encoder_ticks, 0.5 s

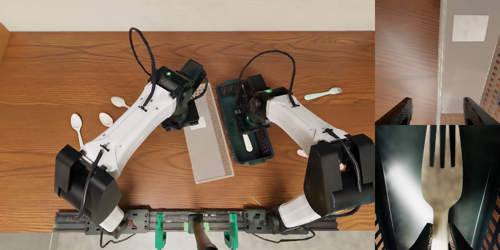R joints 14 102 65 -50 -3 1, 305 -173 40, 0 5 -100, 21 -98 -5, 14. L joints -35 103 93 -74 4 -47, 288 46 141, 0 -8 -100, 24 -97 8, 45. Camera 64 32 786, 33 0 -95, 0 -100 0
2207,3212,2788,1475,2017,2060,14,1646,3225,3102,1208,2092,1511,45

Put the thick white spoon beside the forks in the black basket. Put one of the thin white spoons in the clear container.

2206,3211,2826,1410,2018,2072,30,1732,3232,3095,1214,2084,1503,46
